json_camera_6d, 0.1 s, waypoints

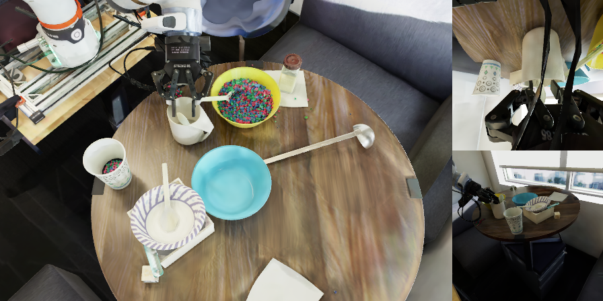R -97 -89 807, 0 98 18, 100 0 0, 41. Camera 786, 0 -45 -89
{"arm": {"position": [-0.097, -0.089, 0.807], "rotation": [-0.002, -0.178, 0.984, 1.000, 0.003, 0.003], "gripper": 0.041}}

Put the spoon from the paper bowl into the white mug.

{"arm": {"position": [-0.097, -0.110, 0.793], "rotation": [-0.007, -0.174, 0.985, 1.000, 0.006, 0.008], "gripper": 0.041}}
